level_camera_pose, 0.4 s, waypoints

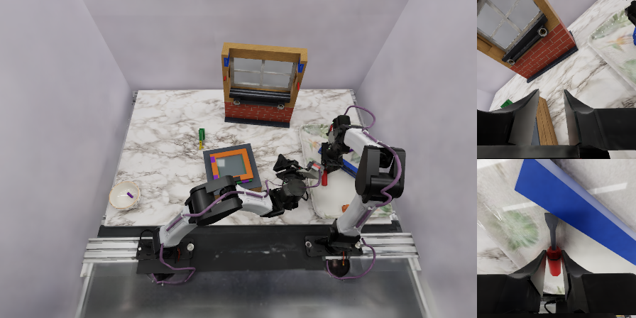R 364 924 476, -5 99 11, 99 6 -14, 22. L 181 815 465, 17 2 99, 77 62 -14, 38. Camera 949, 0 87 50, 100 0 0
R591731369495599511599506486022 L545704366517502599577562486038

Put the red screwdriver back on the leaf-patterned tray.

R592733367497600508599504485000 L545704366516501599578561487039
